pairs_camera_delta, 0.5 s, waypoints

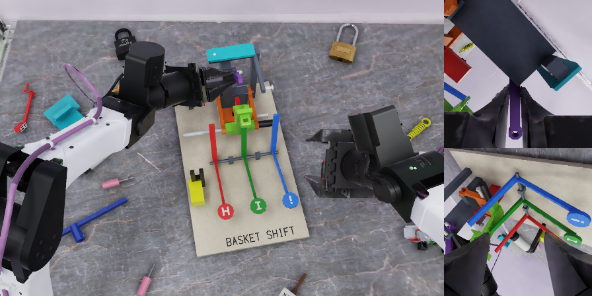R 166 20 780, -17 -7 98, -4 100 7, 60. L 11 -136 835, 71 -32 62, -13 -93 -34, 11. Camera 868, -1 -42 -91

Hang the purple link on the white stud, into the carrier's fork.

R: position x=+0 y=+0 z=+0 rotation rx=+0.0 ry=+0.1 rz=+0.3 grip=+1 | L: position x=+3 y=+7 z=+5 rotation rx=+14.5 ry=-2.6 rz=+1.5 grip=-11
